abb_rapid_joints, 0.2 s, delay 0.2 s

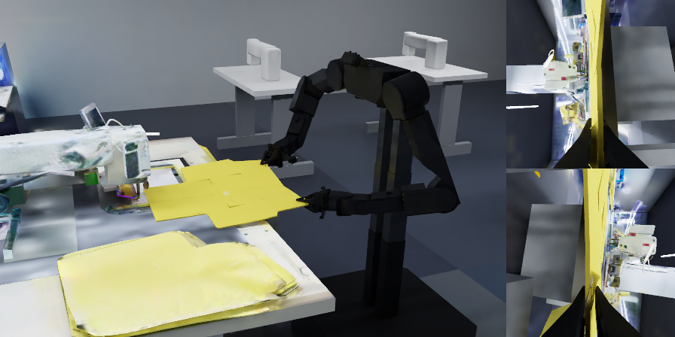R joints 8 69 54 -92 41 -42 3, 408 -339 32, 84 49 -22, 19 11 98, 9. L joints -17 -18 -29 101 -83 9 4, 416 50 23, 81 -58 -6, -5 3 -100, 8. Torso joints 60. Base. Camera 1186 1703 811, -32 -88 -34, -94 34 0
T_ROB_R: MoveAbsJ [8.1,68.8,54.0,-92.1,41.1,-42.2,3.5], vmax, fine, tool0;
T_ROB_R: g_MoveTo 8.8;
T_ROB_L: MoveAbsJ [-17.0,-17.6,-28.6,101.0,-83.5,8.9,4.3], vmax, fine, tool0;
T_ROB_L: g_MoveTo 8.1;
Set_torso [60.0];
Set_base [0.0,0.0,0.0];

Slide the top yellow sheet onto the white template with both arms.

T_ROB_R: MoveAbsJ [8.8,70.6,53.7,-85.2,32.2,-48.2,-7.4], vmax, fine, tool0;
T_ROB_R: g_MoveTo 0.0;
T_ROB_L: MoveAbsJ [-15.1,-12.1,-32.8,100.1,-88.5,6.2,0.9], vmax, fine, tool0;
T_ROB_L: g_MoveTo 0.0;
Set_base [0.0,0.2,0.0];
